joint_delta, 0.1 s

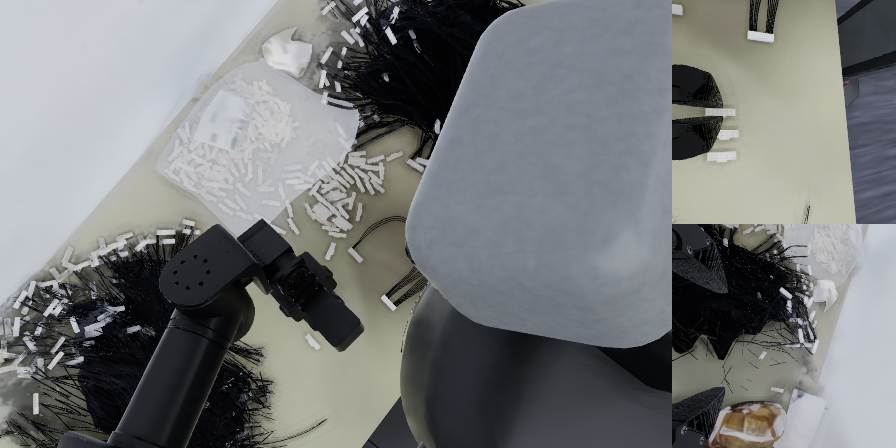R joints 27 -24 -46 -146 33 71 97, 264 -447 245, 52 20 -83, 37 -93 0, 92. L joints -47 42 -89 -104 -27 -31 -82, 156 117 14, -41 7 -91, 14 99 1, 6. Camera 145 116 937, 11 -13 -99, -78 -62 0

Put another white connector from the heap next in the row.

L502498499501499499505494
